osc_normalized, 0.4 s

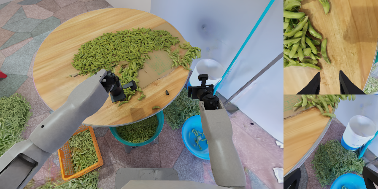R 601 -280 88, 80 -8 -60, 0 -99 14, 89. L 516 165 109, 10 -16 -98, -95 -31 -4, 27. Base. Camera 161 59 795, 48 -1 -88, 0 -100 1

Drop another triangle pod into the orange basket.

[0.000, 0.000, 0.000, 0.000, 0.000, 0.000, -0.98, 0.223, -0.262, -0.009, -0.020, -0.050, 0.126, 0.37, 0.000, 0.000, 0.000]
